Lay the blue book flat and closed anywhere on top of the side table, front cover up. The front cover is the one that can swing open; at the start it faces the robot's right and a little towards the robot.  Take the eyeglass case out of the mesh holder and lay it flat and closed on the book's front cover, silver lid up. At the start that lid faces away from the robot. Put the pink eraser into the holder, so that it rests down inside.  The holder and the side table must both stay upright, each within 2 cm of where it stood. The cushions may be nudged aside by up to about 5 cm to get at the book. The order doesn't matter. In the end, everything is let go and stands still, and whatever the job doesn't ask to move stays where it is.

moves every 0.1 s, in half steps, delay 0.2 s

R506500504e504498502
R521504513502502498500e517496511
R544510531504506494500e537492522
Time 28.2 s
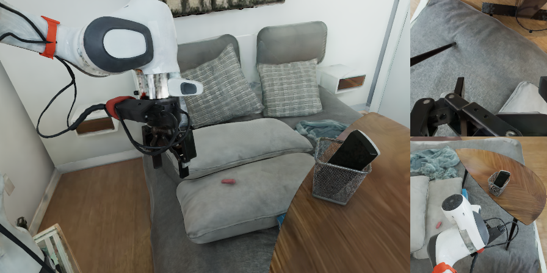C531 R478589357501597474425518563087e378493313

R575516551509510491500e562486538
R608524569513514487500e591484556
R637534585515520485500e618486572
R660548598517524483500e641492587
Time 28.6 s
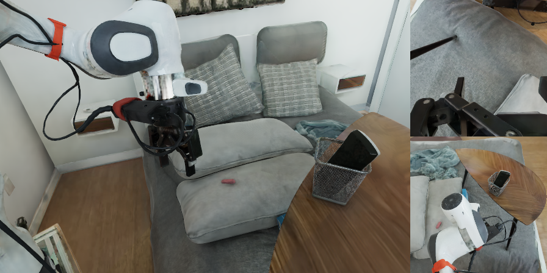C531 R483591361505597477426519565087e382492315

R677564608519526481500e660504600
R691582617519528481500e673520611
R701600619521530479500e683540618
R709618618523532477500e687562622
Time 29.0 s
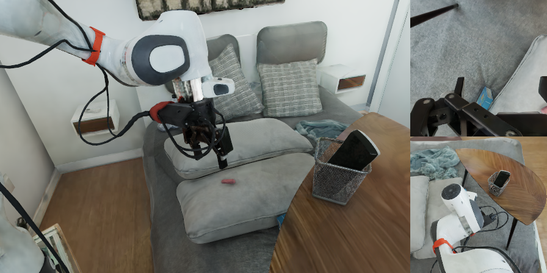C531 R504597374514598486435520573087e398491325

R709634614524532475500e684584624
R703648609524532475500e678606624
R692658605526530476500e667626619
R678666598526528474500e653642612
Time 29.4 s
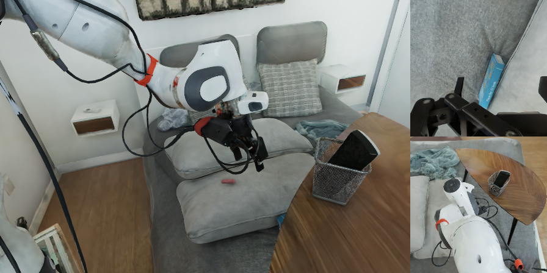C531 R531614390525597495448518584087e422498341

R663668589524524473500e636656601
R643668577524522473500e618664592
R622662570524518475500e599666579
R602652561523516477500e582662567
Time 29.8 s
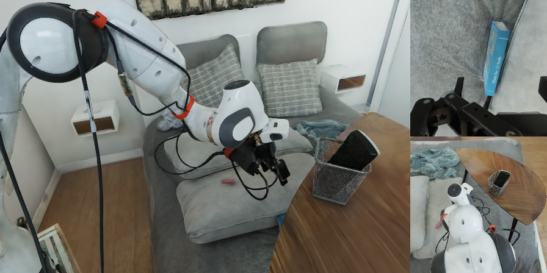C531 R553638403537593504461512591087e443516355

R585638554522514477500e565654556
R569618545519512479500e549640545
R556598538515508483500e536622534
R544574531513506485500e524598526
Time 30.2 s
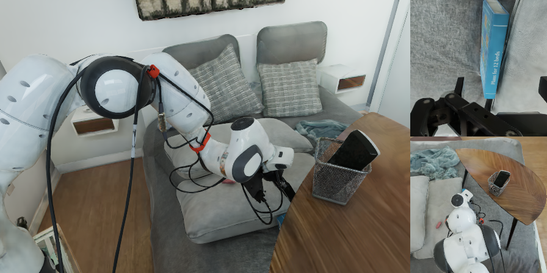C531 R564662411547588511469504595087e455537364

R537544522509504489500e515570517
R531518516505502492500e507544510
R525502512502502494500
R524492508
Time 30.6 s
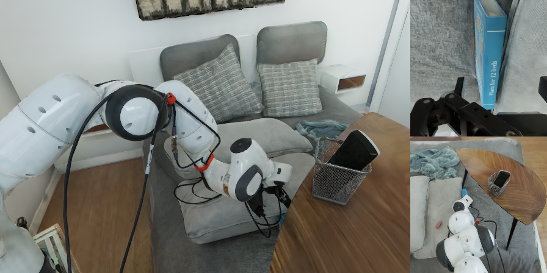C531 R568674414551585515472500596087e459550368

R520492505
R516494503
R514498501
R510500501
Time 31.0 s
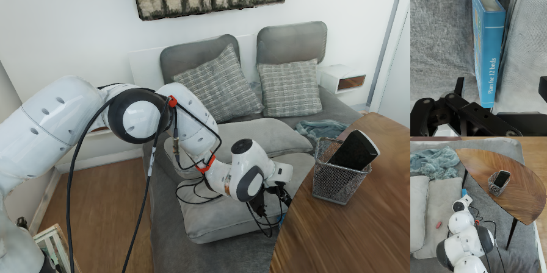C531 R569674415552584516472499596087e459552368

R506502500
hold
hold
hold
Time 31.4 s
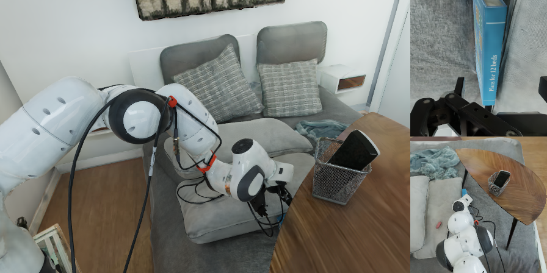C531 R571674415553583515473500596087e459552369

hold
hold
R510518501500498498460
R518538501500498496460
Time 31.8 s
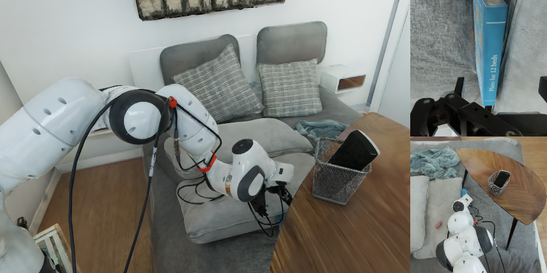C531 R571674415553583515473500596087e459553369

R528556504502498496461
R534566504502498494470
R540566507502500494479
R542562507502500494488
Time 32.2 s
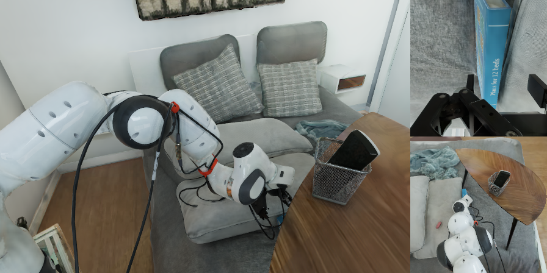C531 R572679415554583515472500596062e460557369

R542550509504500494500
R539540511
R534530508
R530524506
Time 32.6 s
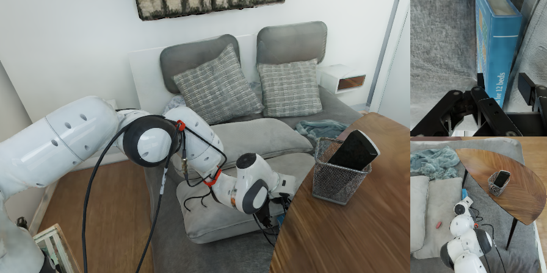C531 R576687416556582515472501596045e462568369

R524520506
R520518503
R518518503
R518518503
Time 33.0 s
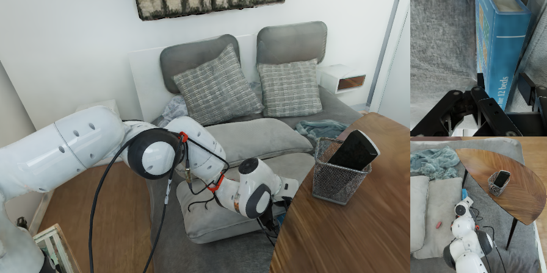C531 R579691417557580517472501596045e463575368

R514514501
R510510501
R510512497
R512514493
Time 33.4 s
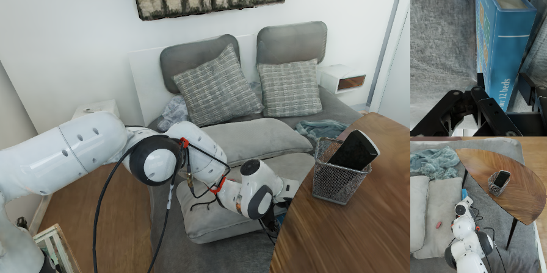C531 R581692417558580516472501596045e463579367

R517518491
R521520489
R529522492
R530520496
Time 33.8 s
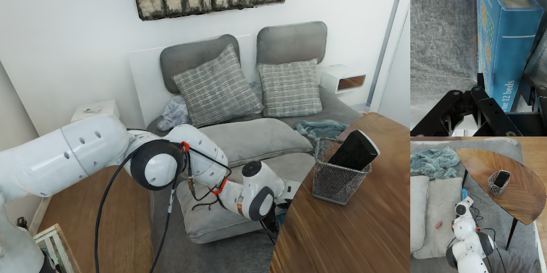C531 R582694417557580516472500596045e463581366

R532518498
R524516498
R522516499
R520516499
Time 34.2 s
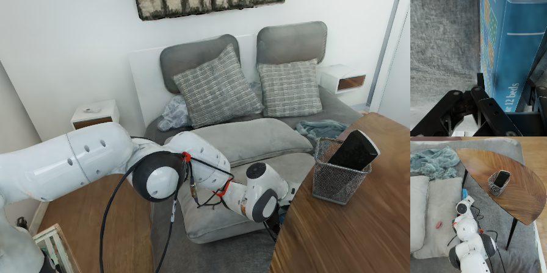C531 R585696416557580516472500596045e464586363

R522516501
R522518501
R518516501
R512514501
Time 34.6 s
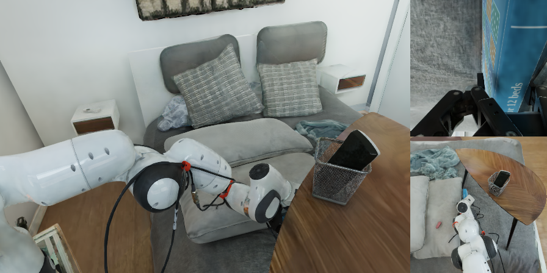C531 R588697416557580516472501596045e464591361

R508512501
R504510500500500504460
R500510500500500504460
R500508498500500504460
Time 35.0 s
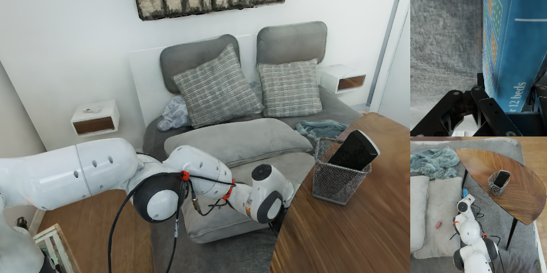C531 R590698417557580516472500596044e463596360

R503504492500500502466
R503502490500500500468
R503500490500500500468
R503502490500500500468
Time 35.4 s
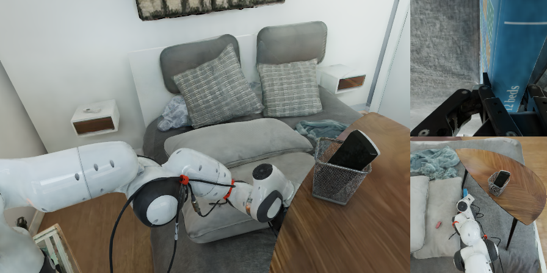C531 R590698418556581517472500596032e463598359

R503502490
R503502490
R503502490
R503502490
R503502490
R503502490
R503502490
R503502490
R503502490
R503502490
R503502490
R503502490
R503502490
R503502490
R503502490
R503502490
R503502490
R495456488496500498490
R487412485492500497490
R477368484488498495490e507296555
R471326482484498493490
R475342480488502495490
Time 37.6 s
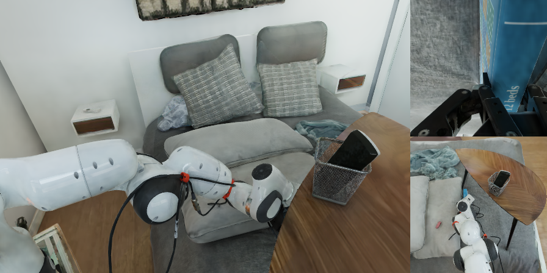C531 R589697418556581516471501596032e463594361

R459338477482504493490
R443340476477504490490
R427344487467502484490
R435374486477504488490
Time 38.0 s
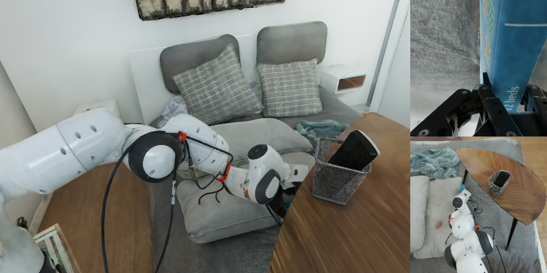C531 R588680420559580512467510594032e462575369

R431376490473504486490
R426382491469502484490
R422378497461500479490
R420372503459500477490
